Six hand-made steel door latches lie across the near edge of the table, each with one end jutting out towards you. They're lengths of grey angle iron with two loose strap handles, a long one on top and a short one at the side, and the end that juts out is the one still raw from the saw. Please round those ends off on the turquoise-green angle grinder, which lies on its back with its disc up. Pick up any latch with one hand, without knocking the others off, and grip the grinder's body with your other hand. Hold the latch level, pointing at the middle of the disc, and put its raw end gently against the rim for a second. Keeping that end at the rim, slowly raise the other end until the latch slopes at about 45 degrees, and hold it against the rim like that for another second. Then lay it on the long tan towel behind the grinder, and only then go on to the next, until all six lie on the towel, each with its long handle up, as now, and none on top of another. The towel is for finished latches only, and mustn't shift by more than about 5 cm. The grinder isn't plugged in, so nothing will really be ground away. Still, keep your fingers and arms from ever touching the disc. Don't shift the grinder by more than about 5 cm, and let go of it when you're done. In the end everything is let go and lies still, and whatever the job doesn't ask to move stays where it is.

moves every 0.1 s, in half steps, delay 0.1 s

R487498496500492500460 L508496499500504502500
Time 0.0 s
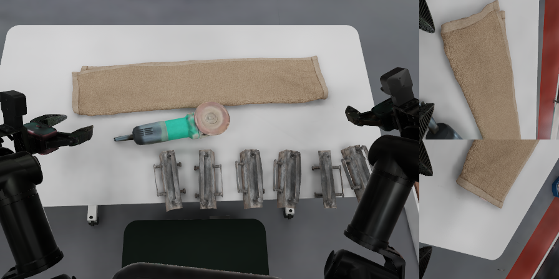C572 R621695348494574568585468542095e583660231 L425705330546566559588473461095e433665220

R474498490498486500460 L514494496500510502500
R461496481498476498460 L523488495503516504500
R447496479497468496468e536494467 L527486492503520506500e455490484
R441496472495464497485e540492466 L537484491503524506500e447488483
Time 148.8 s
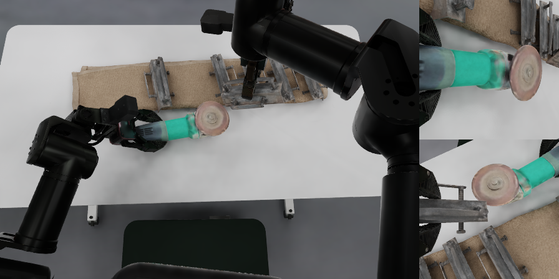C572 R537681341498597477537522590034e567594288 L481715323570569515522500402059e421660229

R478510544507534523490
R478510544509534523490
R476510542509532523490e505532495
R473508540510532525490
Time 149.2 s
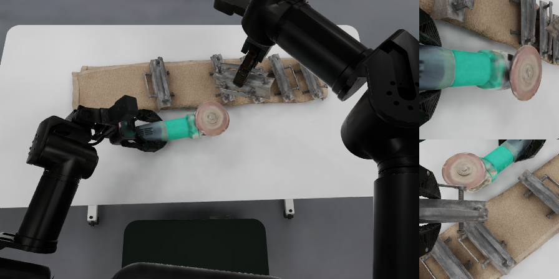C572 R531682351478597487553523582034e567599288 L481715323570569515522500402059e421660229

R475512540511534523490
R473512536511534523490
R471512534511534521490
R464516529511534519490
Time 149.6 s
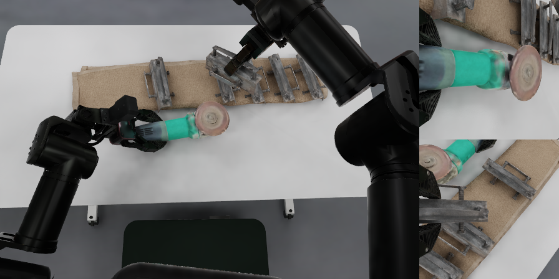C572 R524684361462592507570524568034e569607286 L481715323570569515522500402059e421660229

R455518527513532518490
R448522519511534519490
R443526514508536517490
R432530506508536515490
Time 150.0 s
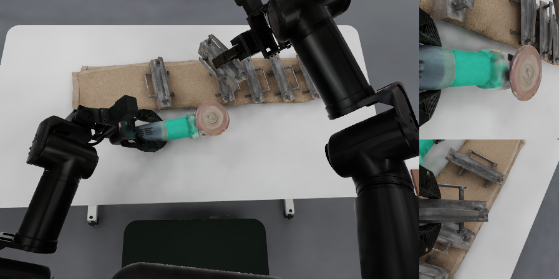C572 R515687368458587527583524550034e569619282 L481715323570569515522500402059e421660229

R425534499506534513490e473580465
R446526489502520512490e489544479
R458532492501518506490
R458540502505526503490
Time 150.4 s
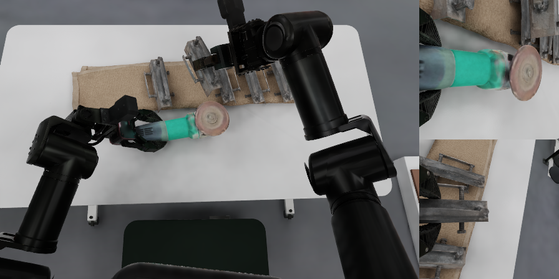C572 R507692369460584537589526537034e564630278 L481715323570569515522500402059e421660229

R444540492501522506490
R456552486497514505490
R475554493496510503490e491508495
R487556492494508499490e500500500
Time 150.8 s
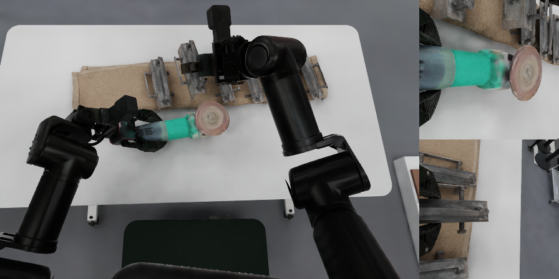C572 R497701368461582542592530525034e559636274 L481715323570569515522500402059e421660229

R499538494495504497490
R502524502
R498524500498500498490
R502528498
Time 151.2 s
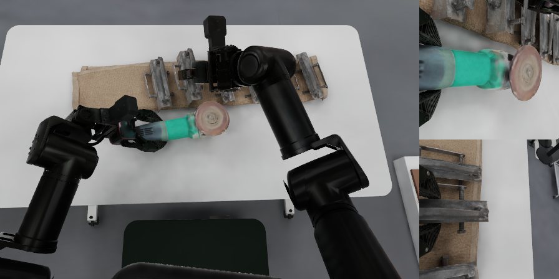C572 R497708367464584540593529522034e558635274 L481715323570569515522500402059e421660229

R500520498498498498490e506484511
R500514500e508484511
R510516503497498496490
R508516501
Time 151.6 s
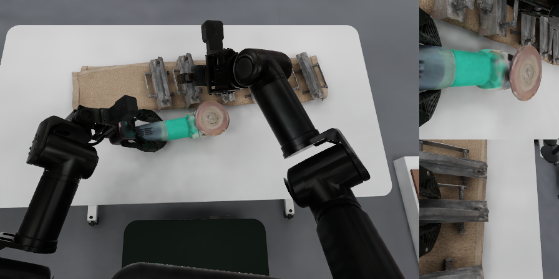C572 R497712366464585538593530523034e558633276 L481715323570569515522500402059e421660229

R504514501
R502512500
R504510499
R504506499e503492506
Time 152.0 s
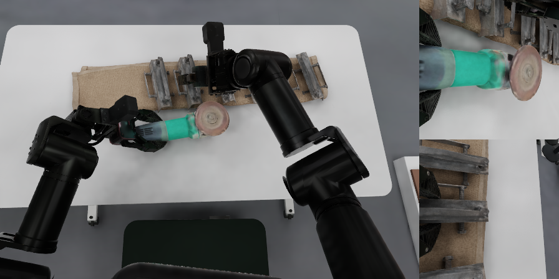C572 R496713367463585538593530523034e557632276 L481715323570569515522500402059e421660229

R504504497e503492506
R508506499
R508506499
R504504497
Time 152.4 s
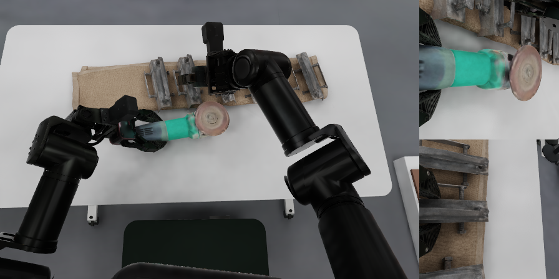C572 R496713367463585538593530523034e558632277 L481715323570569515522500402059e421660229

R504504497
R504504497
R502504498
hold
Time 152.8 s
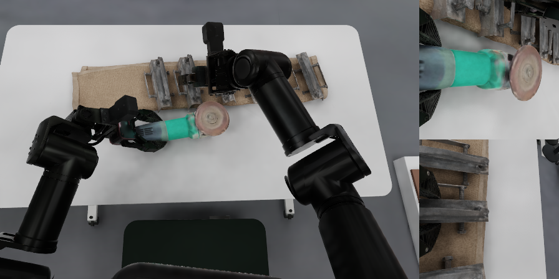C572 R497713367463585538593530523034e558632277 L481715323570569515522500402059e421660229

hold
R502502500498500500514 L502500498500500500537
R502502500498500500508 L502500498500500500537
R502502500500500498507 L502500498500500500533
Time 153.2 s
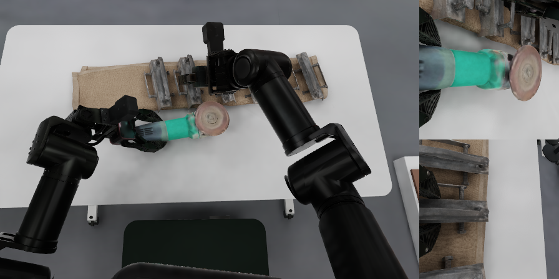C572 R497714366464586537593529523041e558632277 L481715323570569515522500402084e421660229

R496496501 L500500500500500500518
R496496501 L500500500500500500505
hold
hold
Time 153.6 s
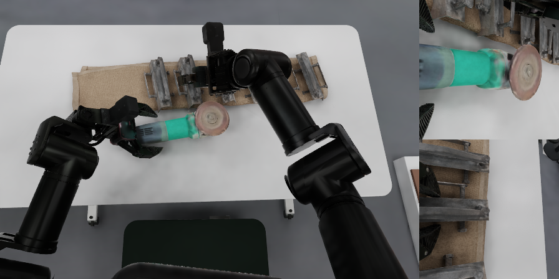C572 R497714367464585538593529523041e558632276 L481715323570569515522500402096e421660229

hold
R504486497502502502500 L494486499
R509474495 L488472498
R517456494507502503500 L477452497
R523442493510504503500 L471440496
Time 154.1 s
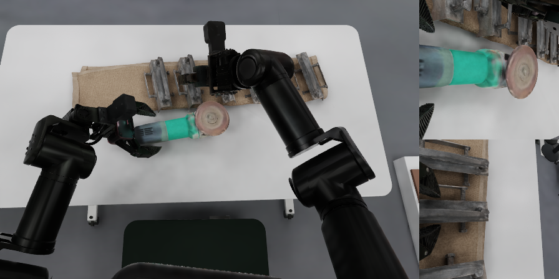C572 R498708366464584540593529523041e563635274 L479710322570570515521499402096e419659228

R531432490510504503500 L465426495
R534428485508502503500e559516477 L460420491
R539428488507502503500e555502488 L458422492
R543436490 L458428490
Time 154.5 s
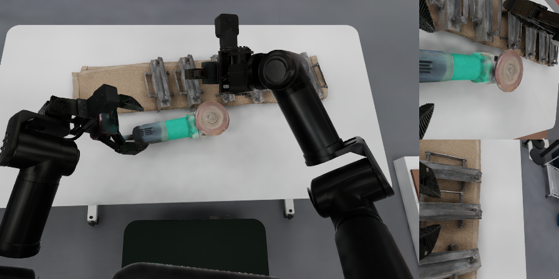C572 R506693363463581545593530522041e573638270 L471693320570569515521499402096e413657227

R533450491 L466444491
R524460497 L473458494
R514480498 L487478496
R506492501 L494492499
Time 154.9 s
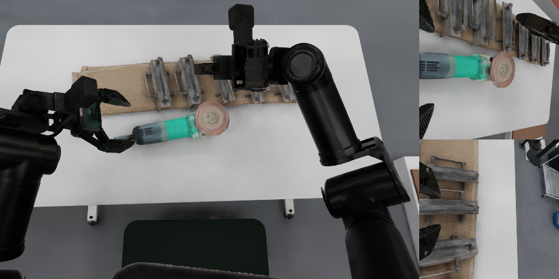C572 R510686362463581546593530522041e577638270 L467687319570569516522500402096e410655226

hold
hold
hold
hold
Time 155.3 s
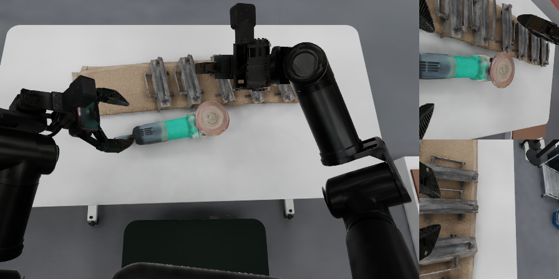C572 R510686362463581546593530522041e577638270 L467687319570569516522500402096e410655226

hold
hold
hold
hold
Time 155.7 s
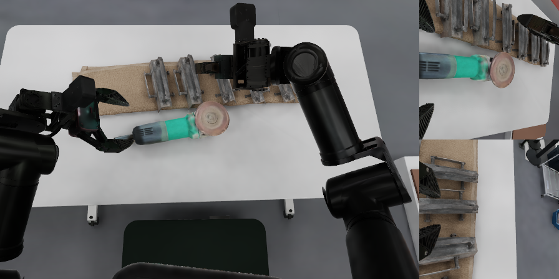C572 R510686362463581546593530522041e577638270 L467686319570569516522500402096e410655226

hold
hold
hold
hold
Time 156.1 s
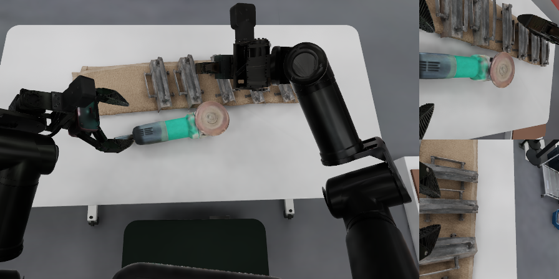C572 R510686362463581546593530522041e577638270 L467686319570569516522500402096e410655226

done
